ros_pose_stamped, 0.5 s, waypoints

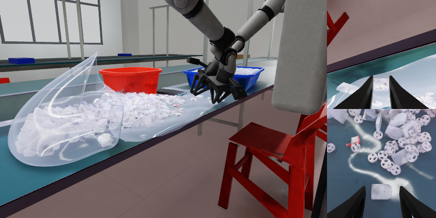R 380 -158 34, 40 48 -78, 77 -64 0, 44. L 280 -156 14, 34 -16 -93, 42 91 -1, 21. Camera -100 601 213, 62 -73 -27, -76 -65 0
right_pose: {position: {x: 0.3804, y: -0.1578, z: 0.0342}, orientation: {x: -0.854, y: -0.397, z: -0.303, w: 0.143}}
right_gripper: {position: 0.0436}
left_pose: {position: {x: 0.2800, y: -0.1562, z: 0.0144}, orientation: {x: 0.208, y: 0.960, z: -0.043, w: 0.184}}
left_gripper: {position: 0.0209}

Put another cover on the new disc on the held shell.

right_pose: {position: {x: 0.3794, y: -0.1576, z: 0.0111}, orientation: {x: -0.858, y: -0.394, z: -0.299, w: 0.140}}
right_gripper: {position: 0.0442}
left_pose: {position: {x: 0.2800, y: -0.1563, z: 0.0146}, orientation: {x: 0.208, y: 0.960, z: -0.043, w: 0.184}}
left_gripper: {position: 0.0138}
